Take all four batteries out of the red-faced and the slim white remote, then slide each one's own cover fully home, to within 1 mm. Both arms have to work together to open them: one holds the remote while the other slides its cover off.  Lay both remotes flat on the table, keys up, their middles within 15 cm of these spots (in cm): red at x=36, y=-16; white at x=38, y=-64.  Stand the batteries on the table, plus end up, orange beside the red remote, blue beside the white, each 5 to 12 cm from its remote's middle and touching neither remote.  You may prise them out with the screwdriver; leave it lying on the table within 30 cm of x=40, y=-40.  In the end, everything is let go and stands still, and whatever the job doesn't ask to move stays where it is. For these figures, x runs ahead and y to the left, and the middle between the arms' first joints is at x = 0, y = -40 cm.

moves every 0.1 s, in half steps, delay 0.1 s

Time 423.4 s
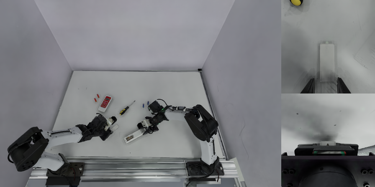C556 R500737335434567467544499410036 L446736338537586535569500428034

R497510503503500497490 L503516497
R497512503 L502516495
R497512503 L503514497
R497510503503500497490 L503512497
R497508503 L503512497
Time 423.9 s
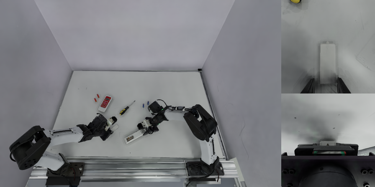C556 R501737335434567466544498410036 L446737338536586535569501428034

R497508503 L502510495
R497508503 L502510495
R497508503 L502510495
R497508503 L501506497
R497508503 L500506496
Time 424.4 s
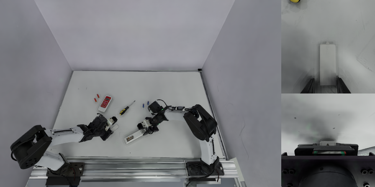C556 R500738335434567466544498410036 L446738339537586535569501427034

R500508504 L498506494
R501506506 L497506493
R501506506 L498506494
R501504506 L498506494
R501504506 L498506494
R501504506 L498506494
R502504504 L498506494
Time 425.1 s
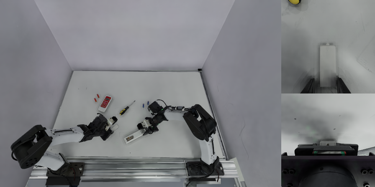C556 R500738335434567466544498410036 L446738339537586536569501427034

R502504504 L497506493
R502502504 L497506493
R502504504 L496506495
R503502501 L496506495
L496506495
L497506493
L498506494
L496506495
L496506495
L496506495496500502482
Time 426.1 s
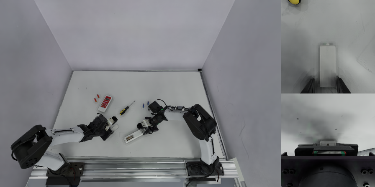C556 R500738336434568467544499410036 L446738339537586536569501427034

L497506493496500502482
L497506493496500502487
L497506493494500502494
L497506493494500502494
L497506493494500502494
L497506493494500502504
L497506493
L497506493
L497506493
L497506493
L497506493
L497506493
L497506493
L496496491
L495486489494500502500
L496474491494500502500
L497462493
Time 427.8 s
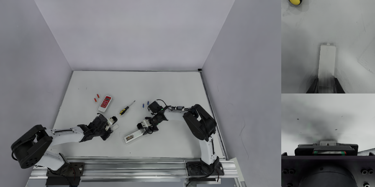C556 R500738336434568467544499410036 L446738339536586535569501427023

L499462498
L504464505
L509466511505498496500
L513466514507498495500
L513466514507498495500
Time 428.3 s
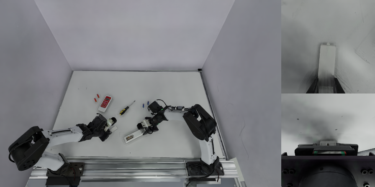C556 R500738336434568467544499410036 L444737336533589531568500427023

L513468516508498494500
L515470520508498494500
L512480517508498494500
L507490512505498496500
L502498506
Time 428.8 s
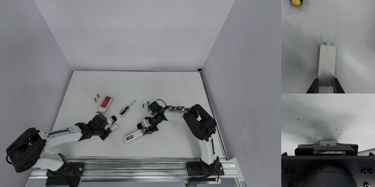C556 R500738336434568467544499410036 L445734337535588533568500427023

L502498506
L503498503
L503498503
hold
hold
hold
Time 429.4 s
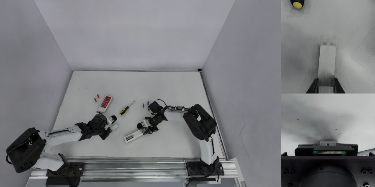C556 R500738336434568467544499410036 L446733338536587534569500427023

hold
L497504497
L497504497
L497504497
L497504497
L497504497
L497504497
L498504496
L497504497
L496500495
L493498494497500503500
L493488490
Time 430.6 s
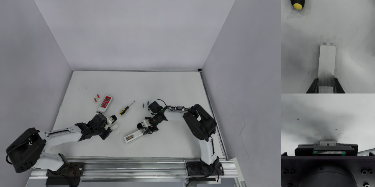C556 R500738336434568467544499410036 L446733338536587534569500427023

L494484485494500507500
L505476481496502506500
L520470481499504503500
L542466476502508499500
L555466472506508498500
